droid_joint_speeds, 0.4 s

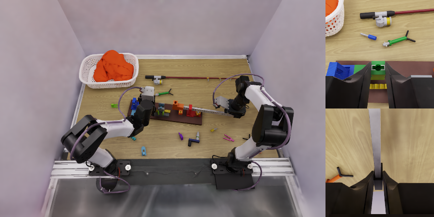R joints -7 91 61 -59 -2 -88, 263 -365 66, 1 5 -100, 99 -16 0, 14. L joints -44 84 29 36 -35 -11, 336 107 116, 96 -13 -26, -14 -99 0, 24. Camera -183 49 938, 49 -1 -87, -1 -100 1

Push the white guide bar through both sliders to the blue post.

[0.08, 0.02, 0.09, -0.11, 0.07, 0.08, 0.91, 0.00, 0.00, 0.00, 0.00, 0.00, 0.00, 1.00]
